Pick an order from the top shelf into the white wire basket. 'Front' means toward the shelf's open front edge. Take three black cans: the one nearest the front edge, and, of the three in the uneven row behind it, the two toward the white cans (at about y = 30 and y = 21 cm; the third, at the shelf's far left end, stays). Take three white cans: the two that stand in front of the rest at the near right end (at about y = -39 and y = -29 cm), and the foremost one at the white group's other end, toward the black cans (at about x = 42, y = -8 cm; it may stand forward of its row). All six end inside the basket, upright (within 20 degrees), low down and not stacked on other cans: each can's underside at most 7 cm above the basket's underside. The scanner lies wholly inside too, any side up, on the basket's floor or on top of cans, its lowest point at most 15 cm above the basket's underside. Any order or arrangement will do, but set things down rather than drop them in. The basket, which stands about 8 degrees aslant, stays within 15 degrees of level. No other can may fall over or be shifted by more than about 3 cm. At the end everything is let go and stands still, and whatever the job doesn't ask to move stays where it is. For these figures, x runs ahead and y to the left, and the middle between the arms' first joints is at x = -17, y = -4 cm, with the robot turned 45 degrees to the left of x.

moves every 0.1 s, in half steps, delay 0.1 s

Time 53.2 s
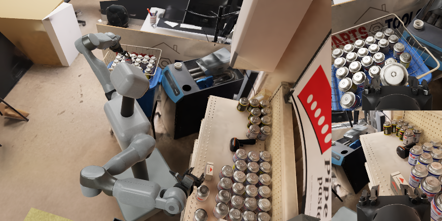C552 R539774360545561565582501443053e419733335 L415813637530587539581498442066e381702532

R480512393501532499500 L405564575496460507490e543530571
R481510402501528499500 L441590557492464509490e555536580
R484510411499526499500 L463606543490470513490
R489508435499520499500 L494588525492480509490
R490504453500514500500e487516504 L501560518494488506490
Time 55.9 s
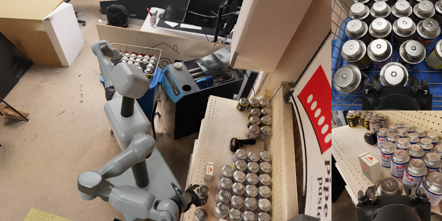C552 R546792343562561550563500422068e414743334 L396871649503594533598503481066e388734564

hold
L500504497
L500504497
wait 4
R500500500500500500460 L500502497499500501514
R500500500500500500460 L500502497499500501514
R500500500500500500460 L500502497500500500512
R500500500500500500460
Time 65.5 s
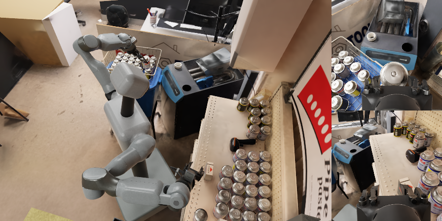C552 R538773367538561569587501451053e421733333 L457803614548584526552497415066e380699526

R483508367500532500500 L398542594499452507490
R478506369500532500500 L401544588496452507490e544502538
R476506369501532499500 L403544589496452507490e555502544
R473508369500532497500 L410560588496452510490
R473510369499532499500 L418576582493452510490
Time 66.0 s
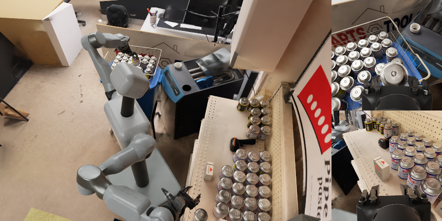C552 R533775334556561557571501429053e414736337 L432815637527587540584498446066e390700536

R474508376500530500500 L451596558490462510490
R476508383501528499500 L479604544490470510490e543558579
R481506411501520499500e501490504 L499586524492482506490e533550561
R487504436500516500500e503484506 L499562518494488506490
R493504467499508501500 L500524514499494504490
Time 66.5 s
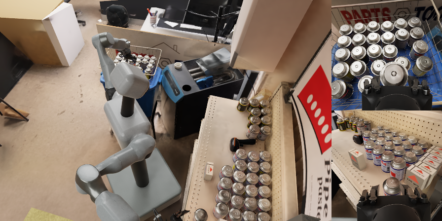C552 R527777308567560543554501416053e412737339 L422839648509592538596501473066e397712553

R494500489 L503504506
L501494504
L501496504
L501496504
L500496503
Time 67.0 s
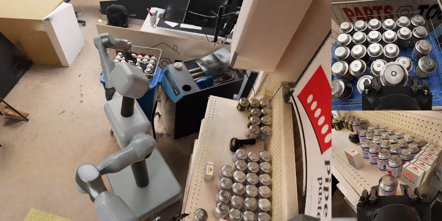C552 R527778306568561542552501414053e412736339 L422841649508592537597502475066e399714555

L500496503
hold
hold
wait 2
R513514507500500500516 L499526496497496500490
R525526517500500500516 L497552492496492501490
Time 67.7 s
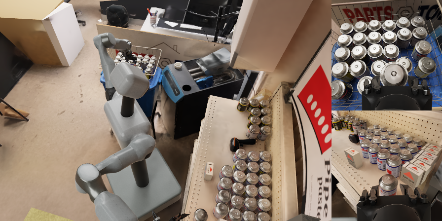C552 R527778305568561541551500414055e412736339 L422841649507592538597503475066e398715556

R538540530501500501511 L496580484493490501490
R544548532 L496588484492492503490e472562534
R544548535 L494590486493494501490e460570531
R541546535 L500586489
R533536530 L500568492
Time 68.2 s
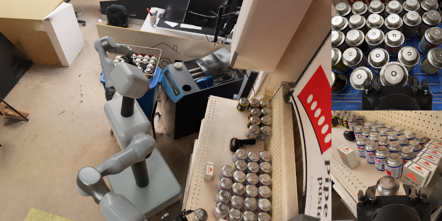C552 R536788311568561540550500414068e413739336 L420861646503594533598504481066e395727563

R526528523 L497556492
R516516513 L500536494e475538509
R506506508 L499526496e473532504
R501502504e503492500 L506512497
Re504492501 L504504499
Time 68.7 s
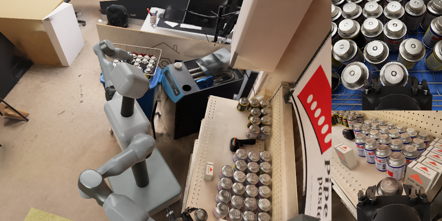C552 R540792314568561541551501414068e414740334 L419872645502594533598504481066e390736566

L503504497
L503504497
L503504497
L503504497
L503504497
L503504497
L503504497
R500500500500500500460 L503504497497500500514
R500500500500500500460 L503504497497500500514
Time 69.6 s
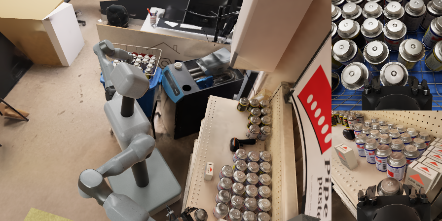C552 R540792314568561541551501414063e415739335 L419872645502594533598504481066e390737566

R500500500500500500460 L503504497499500499512
R500500500500498500460 L497504494
R500500500500498500460 L497504494
R501500499500500500460 L500502497
hold
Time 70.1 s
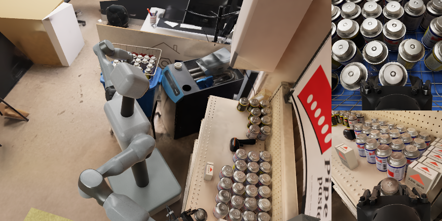C552 R540792314568561541552501414044e415739335 L420872645503594533598503481078e390736565

R493470510499498499490 L501468501
R483442520500496500490 L504434507
R475430562500486497490 L509390517508508497500
R469440596499478499490 L509372514510514496500
R476456626499470499490 L500366494514522494500
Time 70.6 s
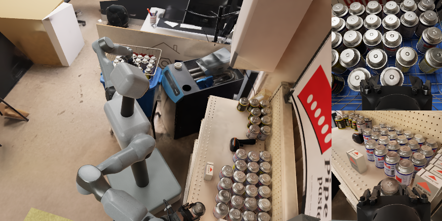C552 R536783323564561546557502418044e413736338 L421856646506594534597502478078e391726560

R486468630499468499490 L496366476518528490500
R499480637499466499490 L498378445517536489500
R510484637499464499490 L505388429514542489500
R522490640501462499490e538502462 L538408416508548489500
R527494640501462499490e554502449 L566418419506552492500
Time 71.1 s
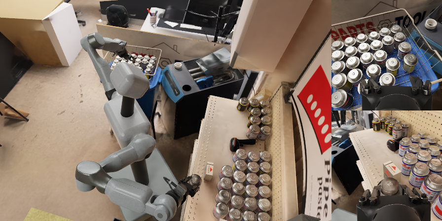C552 R536778355549561562578501438044e414733339 L425823637527587542585499447078e385704538

R527494643501462499490 L590432421503552494500e503466446
R523494641500462500490 L600438428504552496500e510472462
R513496643500462500490 L603444425503554497500
R503496644500464500490 L604442426503554497500
R489496644501466501490 L602440423503554497500
